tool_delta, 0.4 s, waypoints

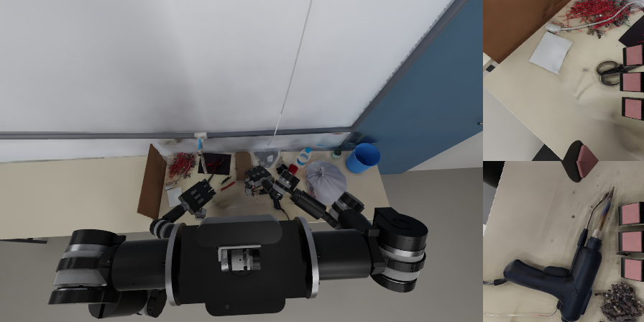R 57 1329 362, -74 64 -18, 49 71 50, 74, tips -30 89 163, -12 162 187, -15 184 162, -14 207 137. L -237 1203 250, 55 78 -28, 17 -43 -88, 79, tips -26 -96 159, -7 -177 185, -14 -201 160, -13 -219 131. Camera 1386, -1 92 39, 100 1 0

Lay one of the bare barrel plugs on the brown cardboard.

R505508506500502498492t500500500i495493494m494493495r494492494 L500500500500500500499t500500500m500500500r500500500
